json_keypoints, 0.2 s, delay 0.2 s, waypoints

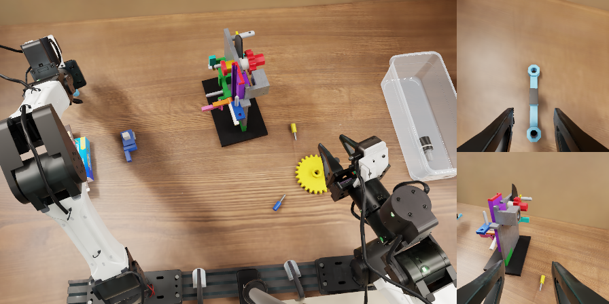R 216 -166 240, 93 35 -14, 35 -94 0, 43. L 529 430 72, 65 25 -71, 36 -93 -1, 37. Camera -41 47 891, 37 -2 -93, -8 -100 -1
{"right": {"points": [104.8, -208.4, 256.7, 204.8, -136.7, 240.3, 227.2, -195.8, 240.2]}, "left": {"points": [450.9, 399.5, 157.6, 539.4, 403.5, 71.9, 519.3, 456.3, 72.3]}}

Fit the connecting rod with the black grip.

{"right": {"points": [104.8, -207.5, 256.7, 205.3, -136.5, 240.8, 227.2, -195.4, 240.7]}, "left": {"points": [466.2, 406.0, 138.8, 555.3, 410.3, 53.8, 535.5, 462.9, 54.2]}}
